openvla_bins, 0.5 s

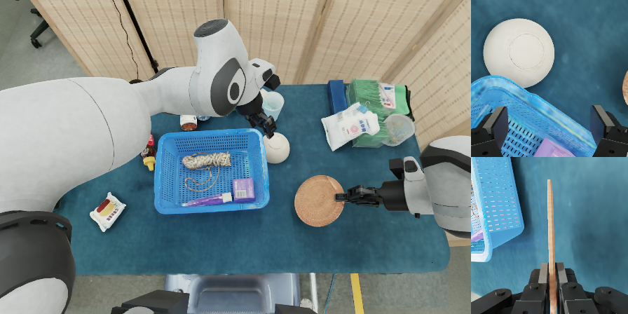R 299 114 687, -71 16 69, 69 38 62, 5. L 76 -83 715, 37 48 80, 60 53 -60, 62. Camera 834, -1 -38 -92

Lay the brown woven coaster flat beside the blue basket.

137 143 159 127 129 128 94 161 130 167 147 101 164 186
